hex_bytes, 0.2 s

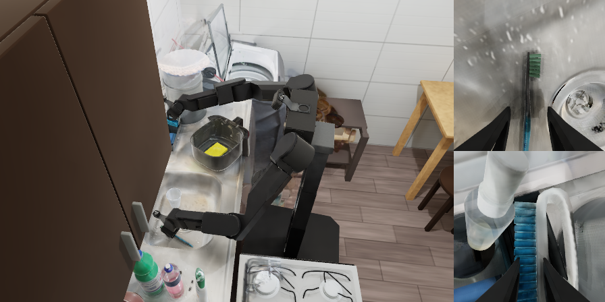R -317 1243 1438, -51 83 22, 41 1 91, 25. L -269 1450 837, -21 97 12, 49 0 87, 42. Base. Camera 1470, 0 73 69, 100 0 0

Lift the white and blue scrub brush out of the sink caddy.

7AE7F77A07D171F823FFF800800800800800800925800800800
